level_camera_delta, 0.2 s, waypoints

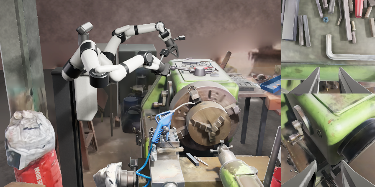R 147 518 1752, 47 54 69, 83 0 -56, 33. L 254 521 2200, 52 85 3, 6 0 -100, 24. Camera 610, 0 34 94, 100 0 0

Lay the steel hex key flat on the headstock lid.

done
